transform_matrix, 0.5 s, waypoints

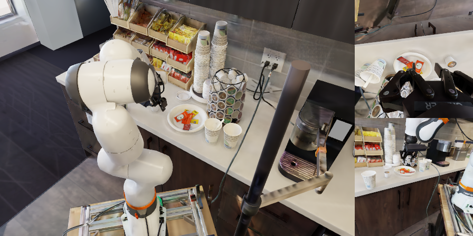R 438 -142 169, 13 -27 -95, 83 56 -5, 54. Camera -578 -31 1022, 73 -14 -67, -19 -98 0
matrix: -0.546 0.828 0.128 0.438 0.784 0.559 -0.271 -0.142 -0.296 -0.048 -0.954 0.169; gripper: 0.054

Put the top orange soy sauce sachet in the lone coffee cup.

matrix: -0.289 0.946 0.144 0.489 0.852 0.323 -0.411 -0.227 -0.436 0.004 -0.900 0.076
